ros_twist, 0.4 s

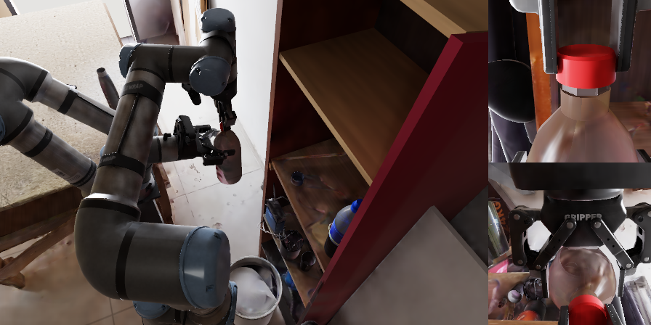R 320 66 493, 0 0 -100, 4 100 0, 31. L 332 66 405, 96 -4 -26, -4 -100 0, 81. Camera 113 -574 1194, 23 56 -80, 92 -39 0

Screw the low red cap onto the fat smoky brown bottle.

right_twist: {linear: {x: 0.000, y: -0.002, z: -0.010}, angular: {x: 0.00, y: 0.00, z: -0.61}}
right_gripper: {position: 0.001}
left_twist: {linear: {x: 0.000, y: 0.000, z: 0.000}, angular: {x: 0.00, y: 0.00, z: 0.00}}
left_gripper: {position: 0.041}
